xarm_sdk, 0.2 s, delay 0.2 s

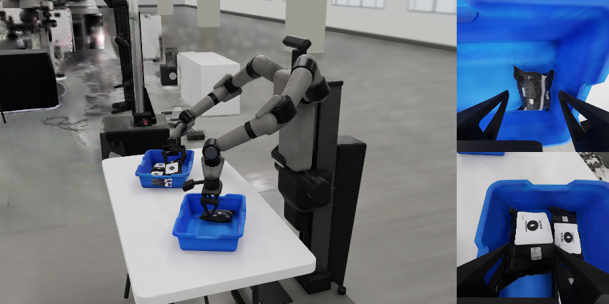R 474 -234 68, 22 62 -76, 93 -36 -2, 65. L 434 203 58, -1 -8 -100, -42 -90 8, 89. Camera 912 1701 854, -32 -88 -34, -94 34 0
right.set_servo_cartesian([474.0, -233.9, 67.8, -178.7, -40.9, 68.0])
right.set_gripper_position(616)
left.set_servo_cartesian([433.5, 202.9, 58.0, 175.6, -1.2, -24.9])
left.set_gripper_position(842)

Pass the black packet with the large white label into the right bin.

right.set_servo_cartesian([475.3, -229.9, 39.2, -178.8, -41.6, 68.4])
right.set_gripper_position(569)
left.set_servo_cartesian([435.9, 199.5, 35.6, 175.4, -1.9, -24.9])
left.set_gripper_position(850)
